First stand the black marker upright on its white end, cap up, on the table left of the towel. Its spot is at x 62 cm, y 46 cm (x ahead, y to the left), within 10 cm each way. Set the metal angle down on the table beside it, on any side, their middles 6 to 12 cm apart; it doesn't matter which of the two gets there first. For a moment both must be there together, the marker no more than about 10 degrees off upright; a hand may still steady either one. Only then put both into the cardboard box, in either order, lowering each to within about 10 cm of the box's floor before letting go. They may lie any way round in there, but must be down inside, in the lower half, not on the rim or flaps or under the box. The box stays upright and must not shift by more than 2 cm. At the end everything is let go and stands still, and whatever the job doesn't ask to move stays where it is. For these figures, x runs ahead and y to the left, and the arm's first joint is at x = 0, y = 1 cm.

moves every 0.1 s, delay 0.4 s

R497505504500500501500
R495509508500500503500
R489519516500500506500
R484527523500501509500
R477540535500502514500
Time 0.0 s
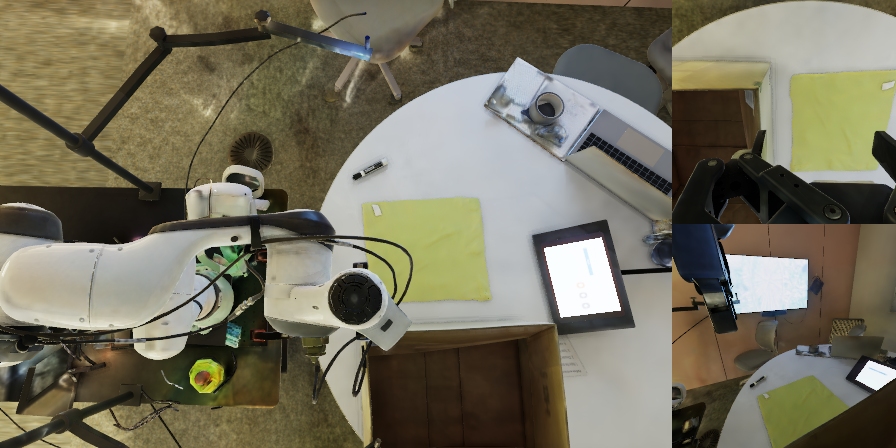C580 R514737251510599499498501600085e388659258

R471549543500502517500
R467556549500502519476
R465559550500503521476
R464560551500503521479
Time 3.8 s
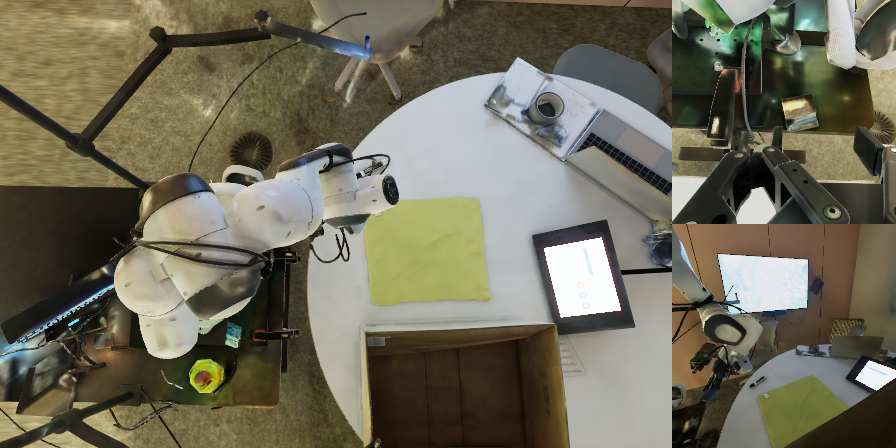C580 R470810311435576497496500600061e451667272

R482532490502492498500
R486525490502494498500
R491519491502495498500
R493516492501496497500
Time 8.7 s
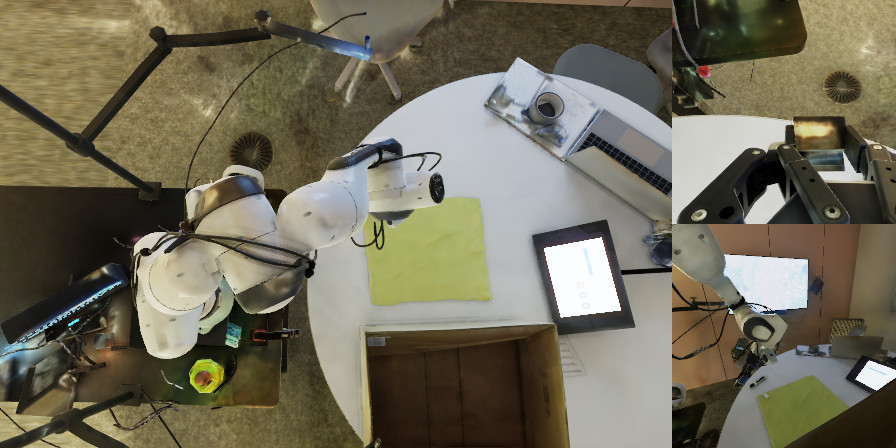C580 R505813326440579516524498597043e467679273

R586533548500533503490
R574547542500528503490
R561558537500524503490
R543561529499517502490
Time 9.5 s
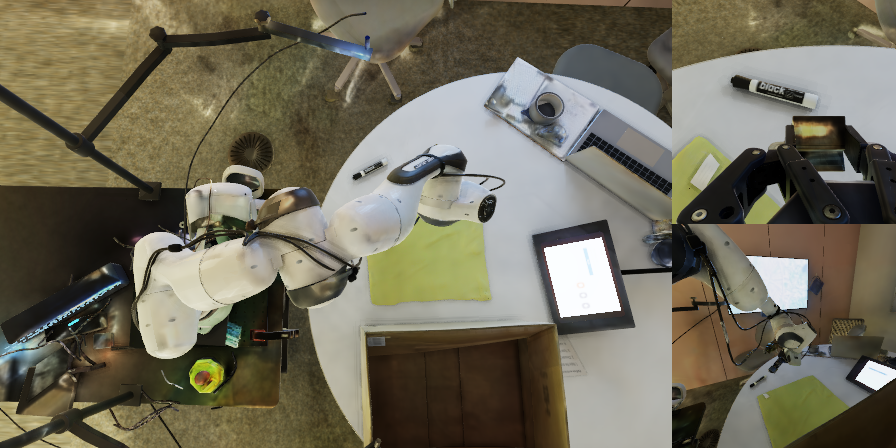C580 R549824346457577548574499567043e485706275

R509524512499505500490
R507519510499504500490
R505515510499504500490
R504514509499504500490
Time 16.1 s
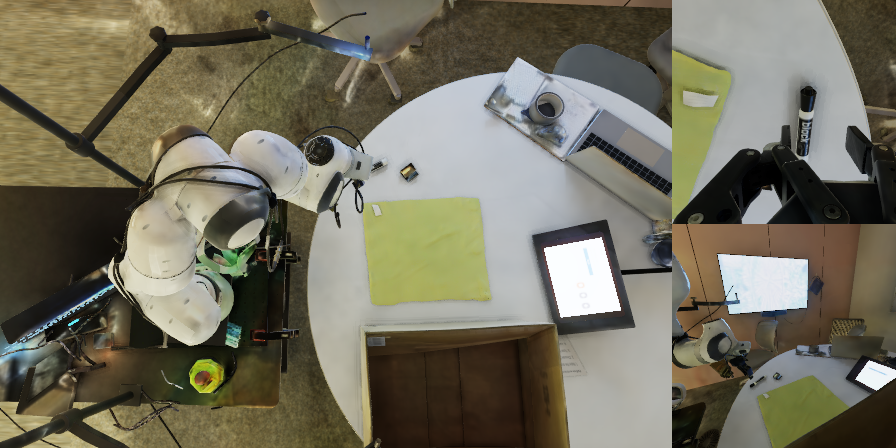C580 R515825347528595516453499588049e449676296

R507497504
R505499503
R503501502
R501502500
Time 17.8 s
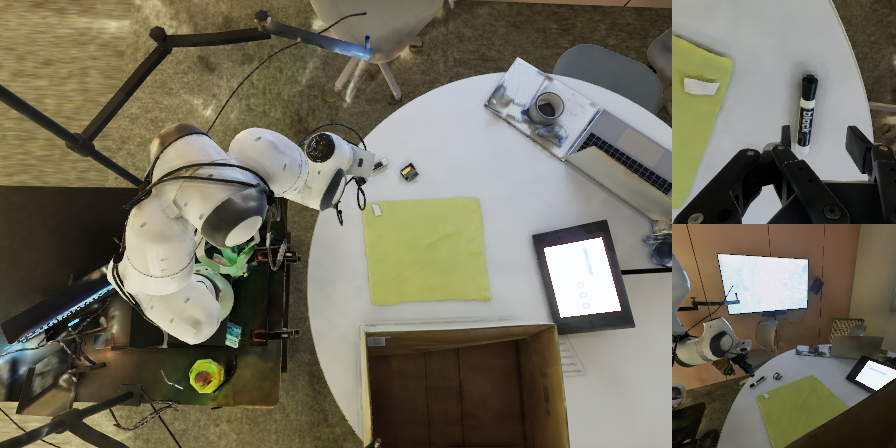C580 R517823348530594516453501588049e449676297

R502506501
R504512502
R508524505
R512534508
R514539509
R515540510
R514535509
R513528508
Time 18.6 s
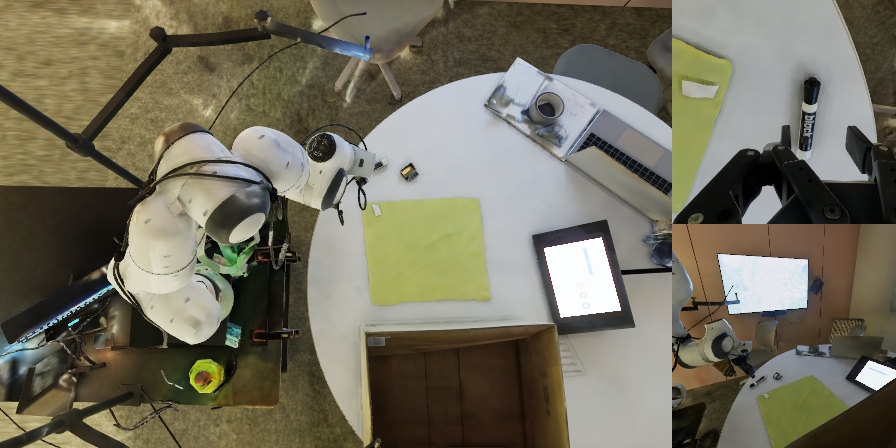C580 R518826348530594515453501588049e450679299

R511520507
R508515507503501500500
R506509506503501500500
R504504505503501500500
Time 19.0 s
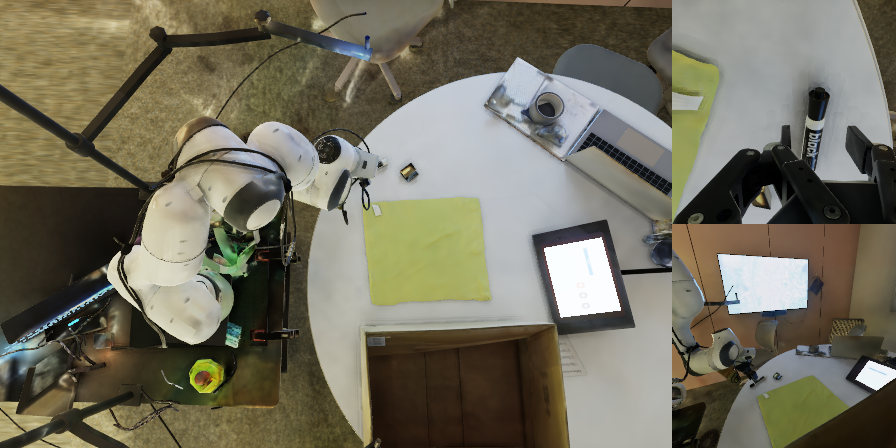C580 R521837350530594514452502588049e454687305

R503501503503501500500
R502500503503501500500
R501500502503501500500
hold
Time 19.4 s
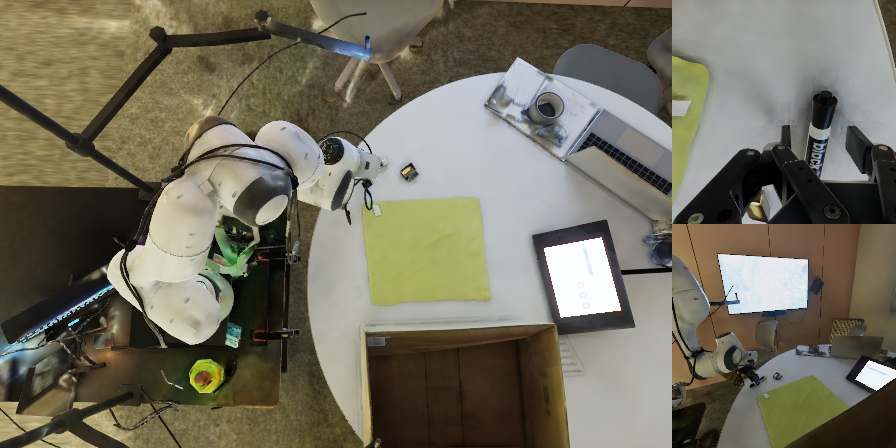C580 R523842351530594514452503588049e457691307

hold
hold
hold
hold
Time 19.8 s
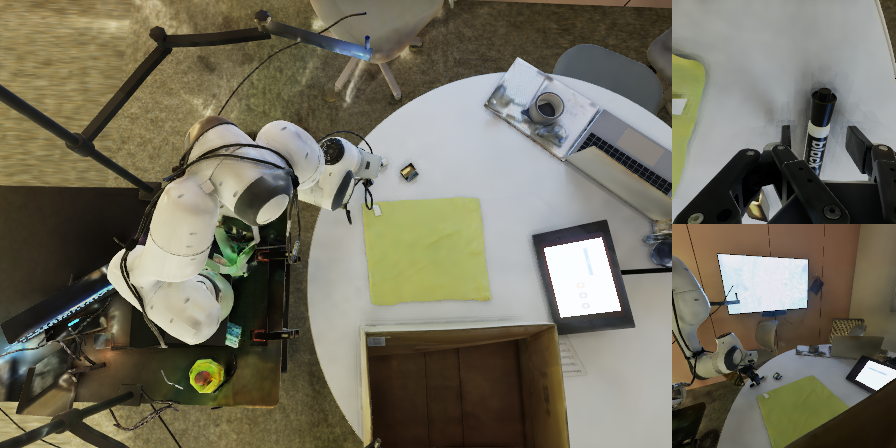C580 R523842352531594515453502588049e457692307

hold
hold
hold
R499499499500500500460
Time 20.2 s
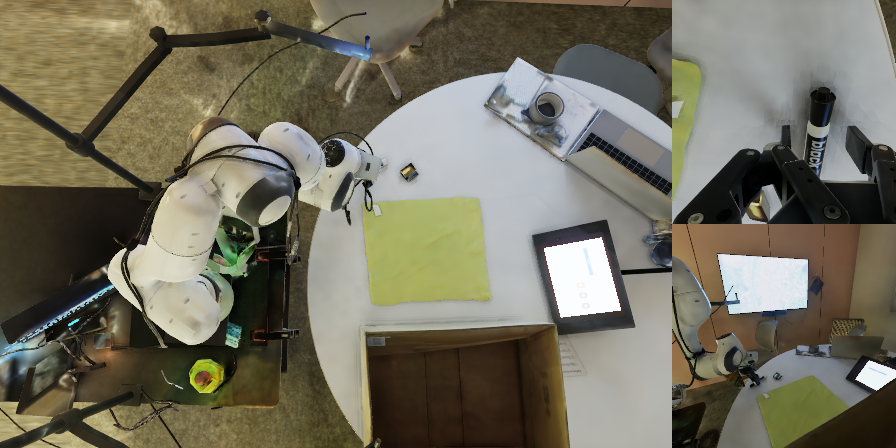C580 R524842352531594516453500589049e458693307

R499499499500500500460
R499499499500500500460
R499499499500500500463
R499499499500500500472
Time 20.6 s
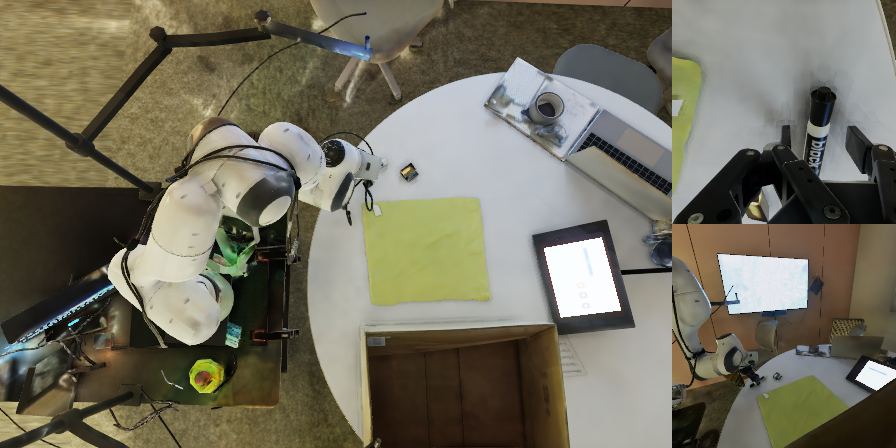C580 R524842352531594516453500588048e458693307

R500499499500500500481
R500499499500500500483
R500499499499500500483
R500499499499500500483
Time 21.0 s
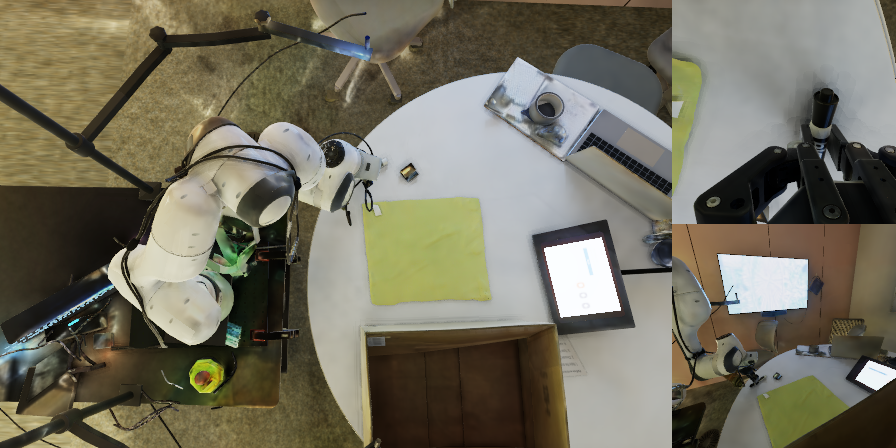C580 R523842352530594516453500588017e458693307

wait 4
R500492499
R500485499
R501470499499501501490
R501457499499503502490
R505451500497508506490
R508450499496512510490
R515457500495519516490
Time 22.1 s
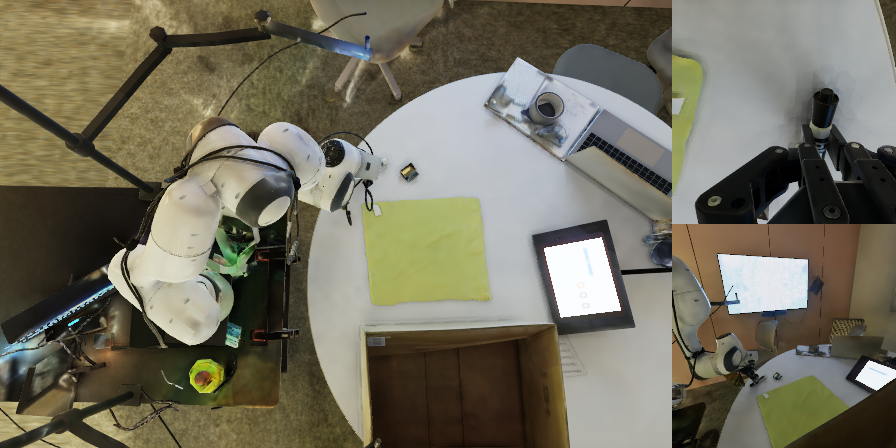C580 R524841352531594516453500588017e457691306

R523466502494524519490
R529475505495527522490
R532482509496530524490
R534488512499531526490
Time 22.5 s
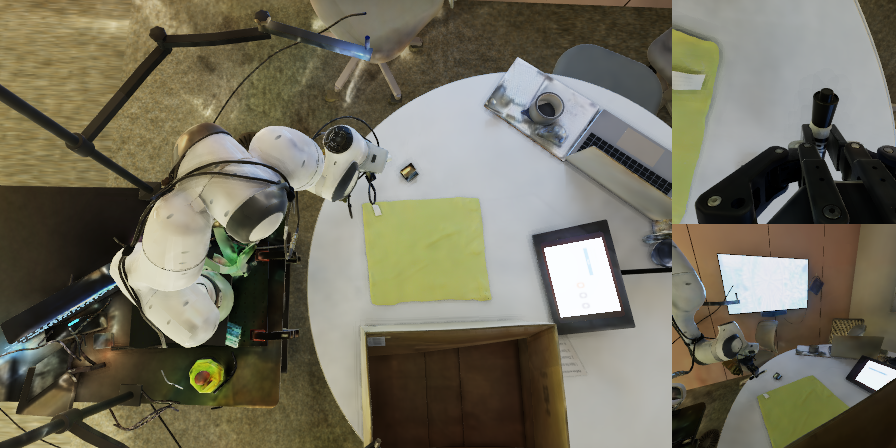C580 R525829352526596510461501592017e456683299

R537493515500532526490
R540498516502533527490
R542501516504535527490
R543503517506535526490
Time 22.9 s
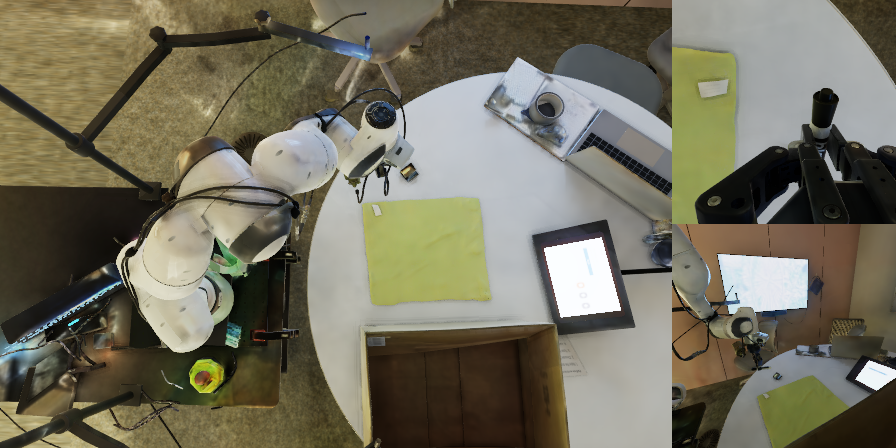C580 R531818350504600500488501599017e459680291

R544504516507536526490
R544504516510536525490
R544504516511536525490
R543504515513536524490
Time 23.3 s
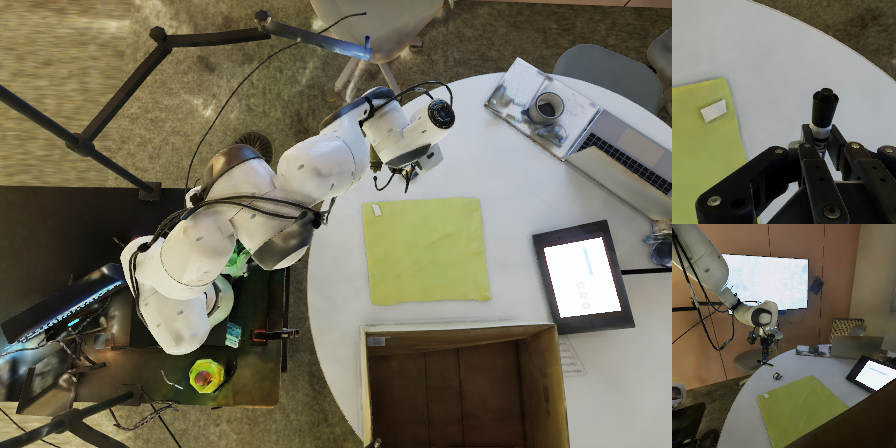C580 R539812352477597505519499598017e469689289

R543504514515536524490
R542505513517535522490
R542505512518535521490
R541505510520535520490
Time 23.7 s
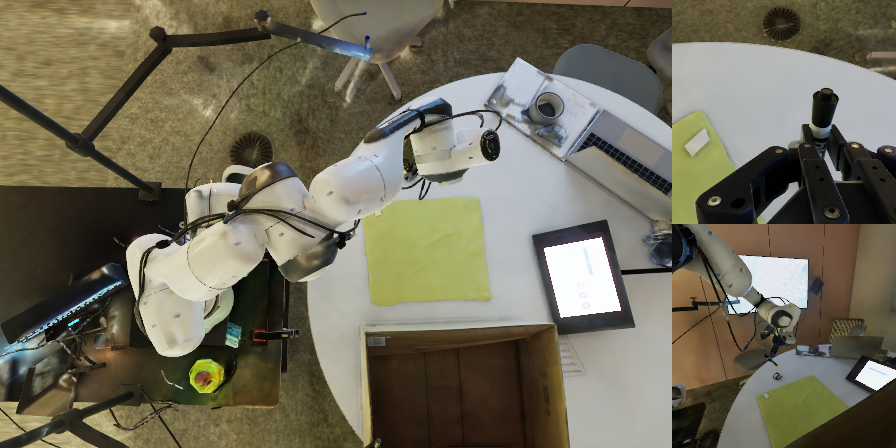C580 R549810355459587527551498586016e480702285

R541505510521535519490
R541507509521535516490
R540509507521534514490
R532519505518530512490
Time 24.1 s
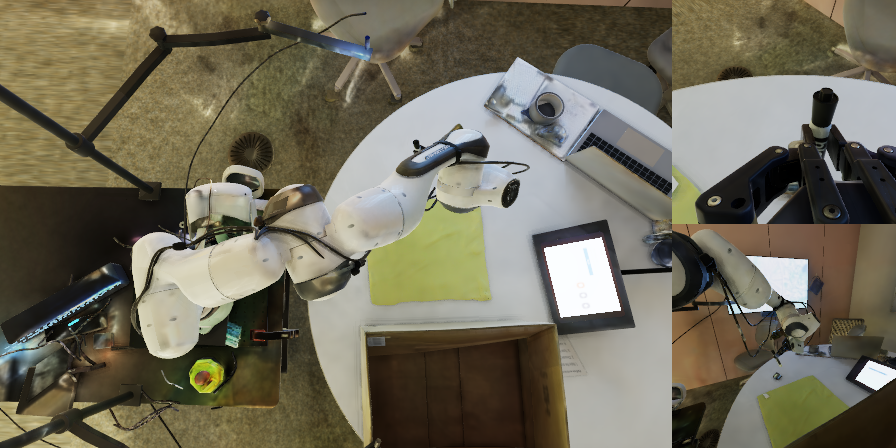C580 R559809358457570557577496563016e487713277

R525527503515525509490
R517537502510518507490
R512543501506512505490
R508542500503508504490
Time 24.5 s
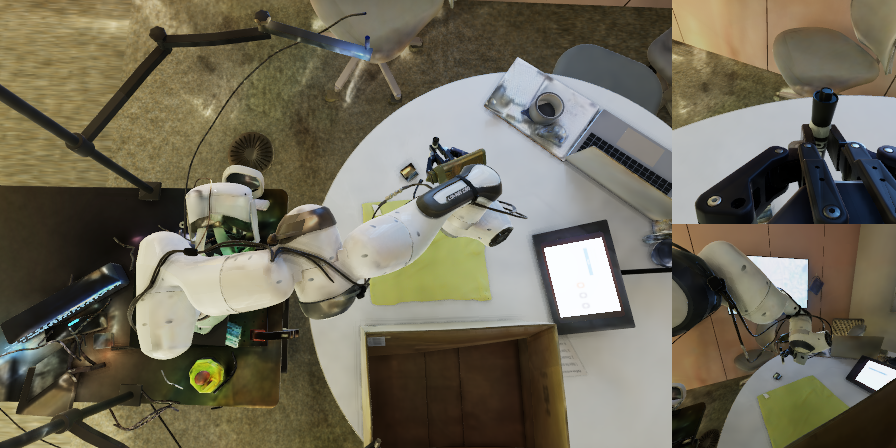C580 R571808360472547584594496534016e491719269

R509538500501505503490
R510532499500504502490
R511527499500504501490
R510524499499503501490
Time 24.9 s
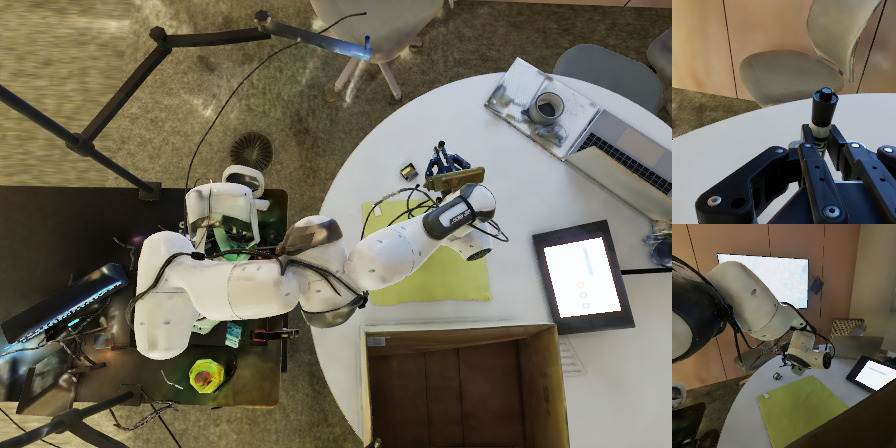C580 R574817361484535592598498518016e493726266

R509522499499503502490
R508519499499503502490
R507517499499503502490
R506515499498502502490
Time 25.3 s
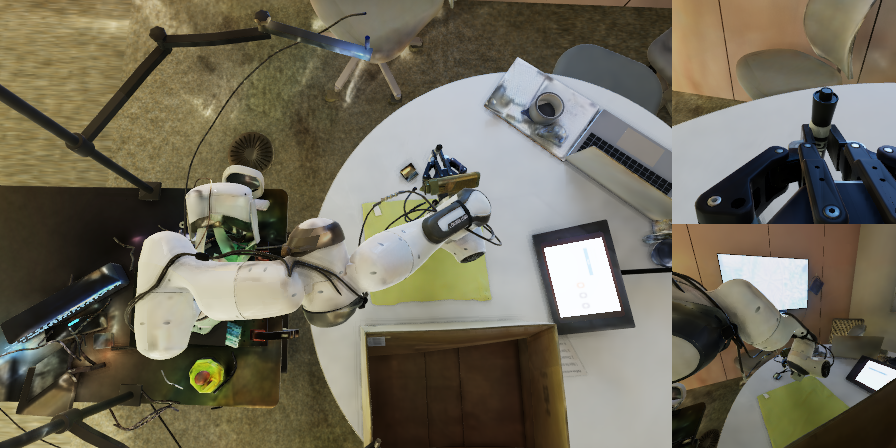C580 R574822361485534593599498517016e493730266

R506514499498502502490
R506514499498502502490
R505514499498502502490
R504514499498502502490
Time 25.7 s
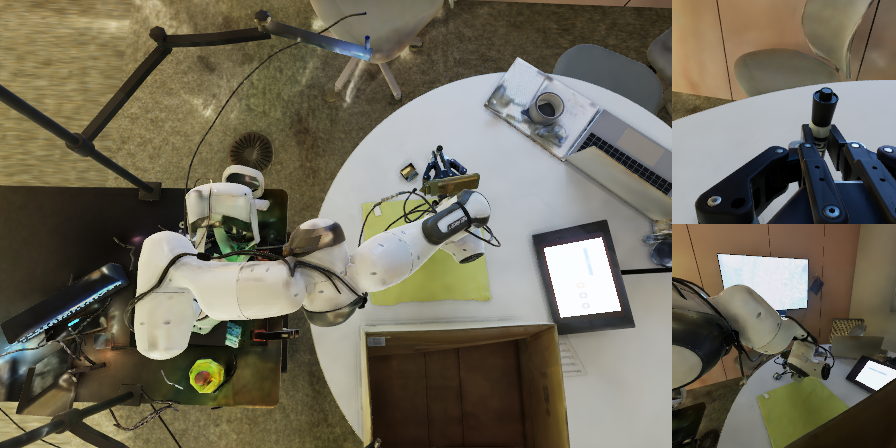C580 R575824361485533593599498516016e493733266

R503511499498502502490
R502510499
R501510498
R501510498
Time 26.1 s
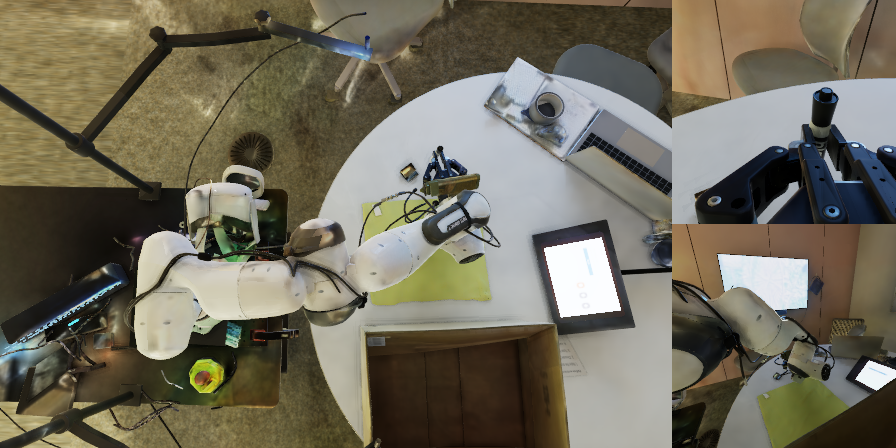C580 R576825361486533593599498515016e493734266

R500510498
R500510498
R500510498
R500503498
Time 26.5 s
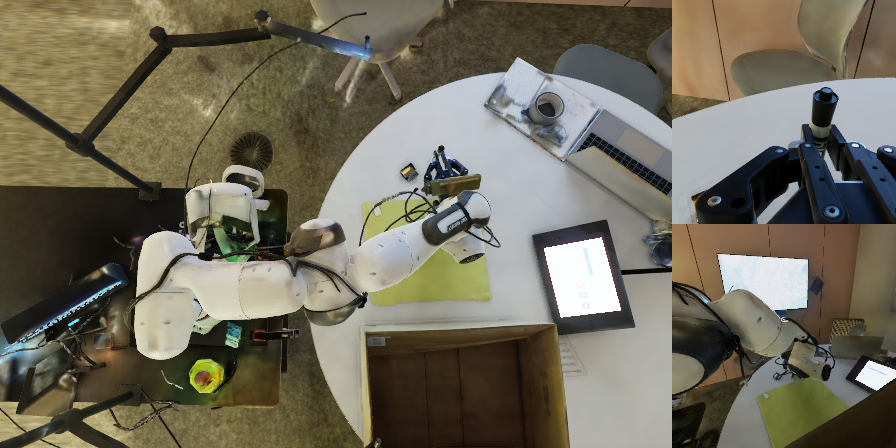C580 R576825362487533594599499515016e493735266

R500496497
R500479491496500500490
R500463485494500500490
R500446465488500500490
R498436445482499499490
R495434425476499499490
R491435414473499499490
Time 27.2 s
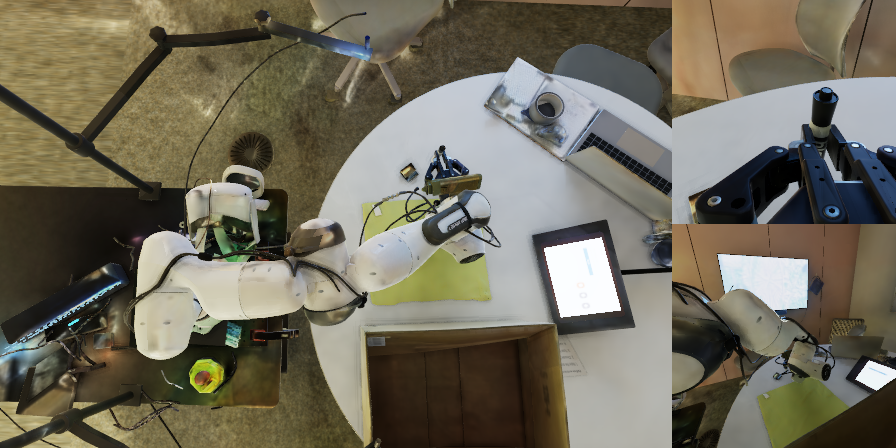C580 R578824361488533593599499514016e493733266

R487439409472500499490
R483441410472500500490
R481443412473499500490
R480444413474499500490
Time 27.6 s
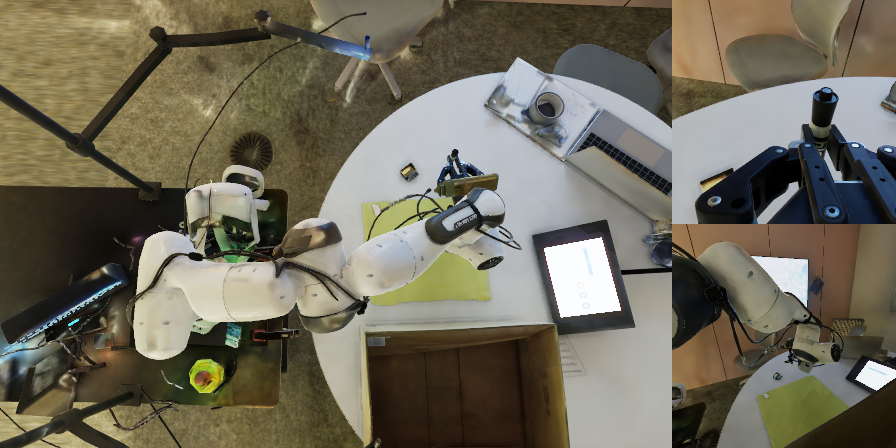C580 R583808350489546588599497514016e491718263

R482445414474500500490
R483445414475500500490
R484447415475500501490
R485450415476501501490
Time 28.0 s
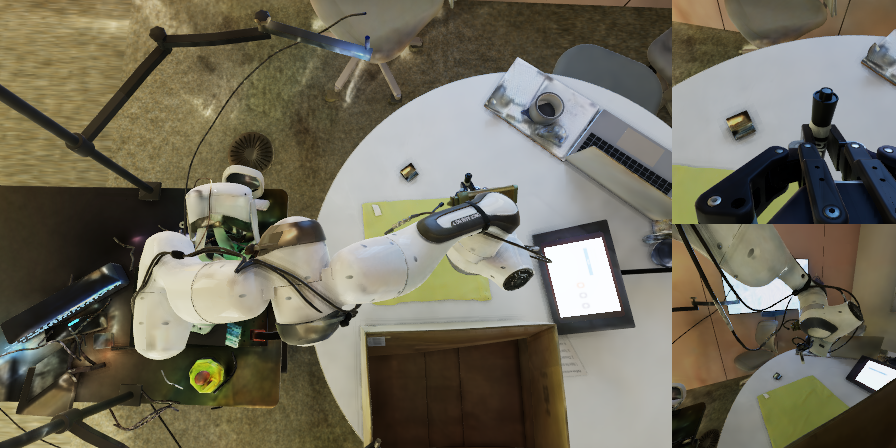C580 R586791325492568573599497514016e483697260

R487454413478501500490
R490457412479501500490
R492462410481500501490
R494466409482500501490
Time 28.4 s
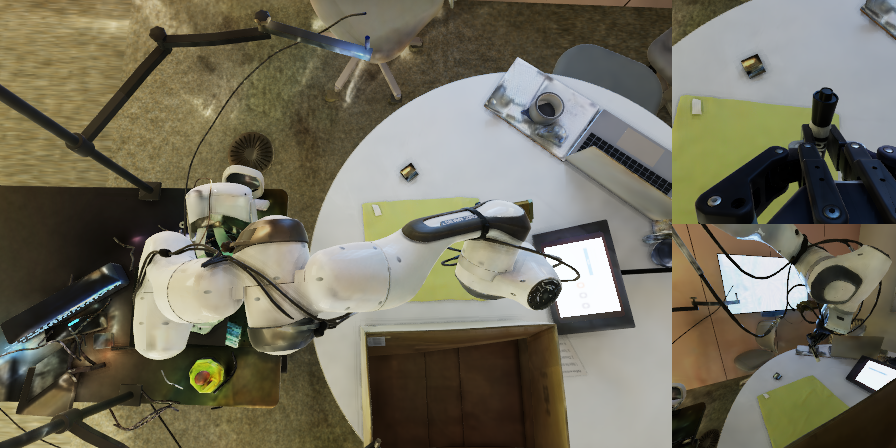C580 R587775300495585553599497515016e476685258

R496471408484500501490
R497475406485500501490
R497481405487500501490
R498485404489499501490
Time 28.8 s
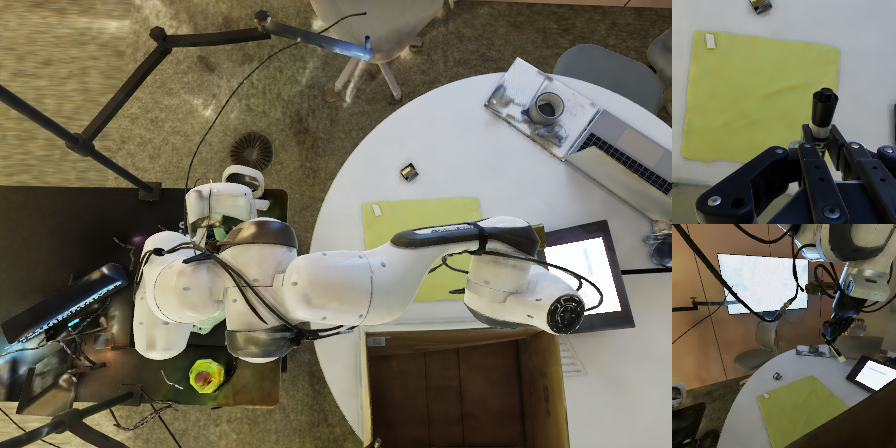C580 R587763274498594533599497515016e471680256

R500493404490498501490
R502499403491498502490
R503509405492498502490
R504517406493498502490
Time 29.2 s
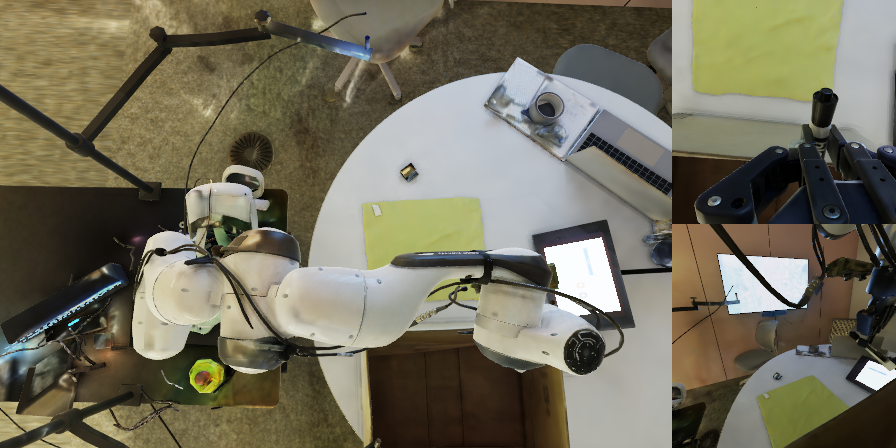C580 R589756247500598518599498513016e471680252

R504534413493497502490
R504547419494497502490
R503563435495497501490
R504574447496498501490
